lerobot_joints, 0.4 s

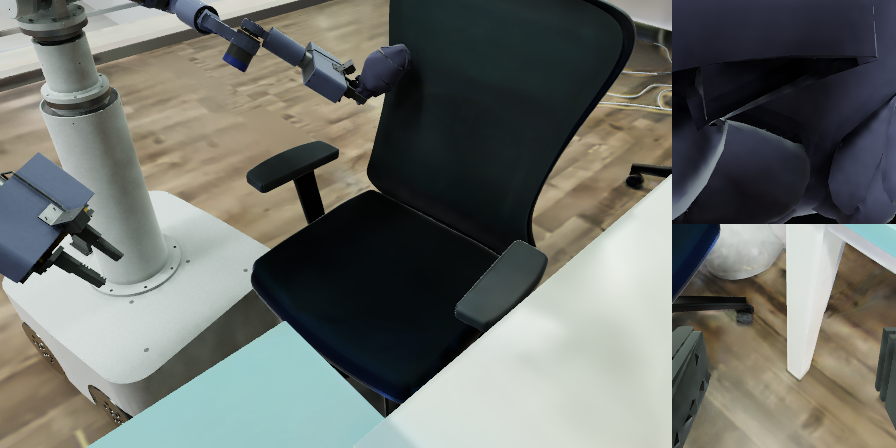R joints 9 26 3 -138 17 55 63, 374 -299 875, 63 34 -70, 48 -88 1, 41. L joints 76 109 -66 -113 78 63 -69, 272 431 798, 58 57 -58, 69 -73 -2, 33. Camera 906 -510 1353, -46 62 -64, 80 60 0
{"right_j1.pos": 9.1, "right_j2.pos": 26.0, "right_j3.pos": 3.1, "right_j4.pos": -137.5, "right_j5.pos": 17.1, "right_j6.pos": 54.9, "right_j7.pos": 62.7, "right_grip.pos": 49, "left_j1.pos": 76.1, "left_j2.pos": 108.7, "left_j3.pos": -65.6, "left_j4.pos": -113.3, "left_j5.pos": 77.7, "left_j6.pos": 63.5, "left_j7.pos": -69.4, "left_grip.pos": 40}

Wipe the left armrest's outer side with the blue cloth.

{"right_j1.pos": 9.1, "right_j2.pos": 26.0, "right_j3.pos": 3.1, "right_j4.pos": -137.5, "right_j5.pos": 17.1, "right_j6.pos": 54.9, "right_j7.pos": 62.7, "right_grip.pos": 50, "left_j1.pos": 74.5, "left_j2.pos": 108.6, "left_j3.pos": -65.2, "left_j4.pos": -113.5, "left_j5.pos": 77.8, "left_j6.pos": 65.9, "left_j7.pos": -70.0, "left_grip.pos": 0}
